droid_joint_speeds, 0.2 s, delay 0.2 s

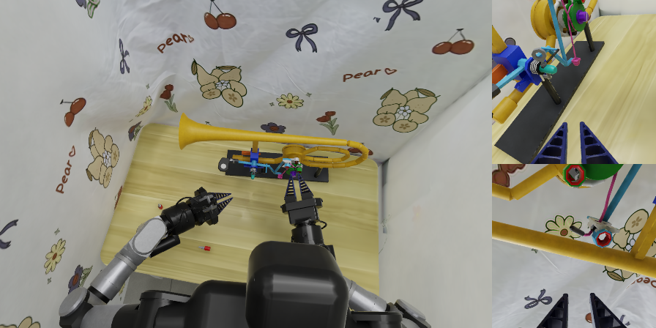R joints -14 -36 52 -121 -109 -51 -19, 444 -80 289, 98 18 1, -16 93 -34, 20. L joints -2 52 -19 -109 -70 -27 -2, 397 124 183, 55 -78 -30, -83 -48 -27, 13. Camera 20 56 1292, 41 2 -91, 7 -100 1

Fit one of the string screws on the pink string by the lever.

[0.00, 0.00, 0.00, 0.00, 0.00, 0.00, 0.00, 0.80, -0.09, 0.37, -0.25, -0.03, 0.10, 0.03, -0.05, 0.82]
